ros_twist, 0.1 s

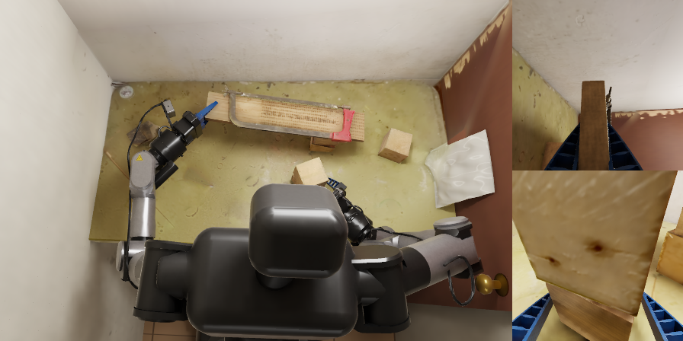R 307 -136 43, 69 68 -24, 71 -71 0, 87. L 509 180 193, 77 -64 -4, 0 -7 100, 21. Camera -27 28 1275, 30 1 -96, 4 -100 0

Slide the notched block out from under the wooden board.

right_twist: {linear: {x: 0.001, y: -0.004, z: -0.001}, angular: {x: 0.00, y: 0.00, z: 0.00}}
right_gripper: {position: 0.047}
left_twist: {linear: {x: 0.000, y: 0.000, z: 0.000}, angular: {x: 0.00, y: 0.00, z: 0.00}}
left_gripper: {position: 0.000}
